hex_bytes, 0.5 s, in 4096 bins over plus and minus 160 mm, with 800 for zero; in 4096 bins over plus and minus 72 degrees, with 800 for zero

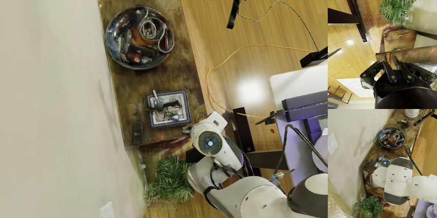R 139 1212 124, 2 97 23, -100 2 -3, 28. Camera 1228, 0 99 16, 100 0 0

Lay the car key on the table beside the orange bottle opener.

8068027FC800800800AD5
